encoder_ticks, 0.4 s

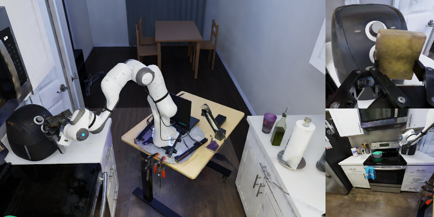R joints -19 15 0 -112 -84 112 -55, 543 -411 250, -8 -95 -30, -100 8 2, 60. Camera 1107 802 1160, -67 -48 -56, -58 81 0
1834,2223,2047,768,1097,3327,1423,60

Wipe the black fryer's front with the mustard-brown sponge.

1825,2290,2036,890,1113,3338,1361,20
